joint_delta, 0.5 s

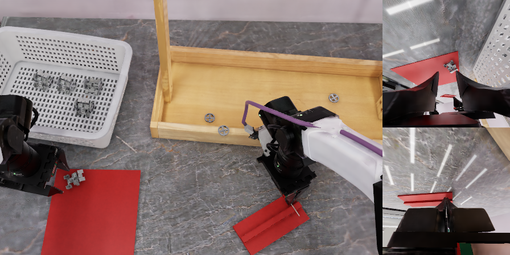R joints 22 105 66 -52 1 -5, 255 -199 22, -1 -1 -100, 47 -88 0, 0. L joints 3 87 53 -49 -1 -78, 269 289 51, 11 2 -99, 98 -16 11, 45. Camera -23 -3 841, 47 2 -88, 3 -100 0

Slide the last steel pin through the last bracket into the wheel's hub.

R498391483531473484499 L501444473572534777501
